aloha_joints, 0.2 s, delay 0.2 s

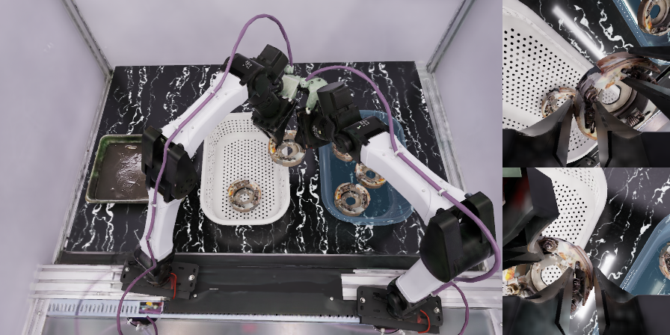R joints 34 94 79 -27 -7 7, 353 -29 201, 53 52 -67, 57 -81 -17, 23. L joints -31 121 123 -74 18 -1, 349 35 194, 10 -42 -90, -57 -77 30, 25. Camera -161 -2 973, 47 10 -88, 13 -99 -4
[-0.543, 2.111, 2.142, -1.284, 0.321, -0.009, 0.30, 0.599, 1.648, 1.383, -0.479, -0.127, 0.124, 0.26]

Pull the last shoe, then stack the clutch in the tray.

[-0.543, 2.113, 2.147, -1.290, 0.322, 0.013, 0.00, 0.679, 1.601, 1.333, -0.461, 0.085, 0.318, 0.47]
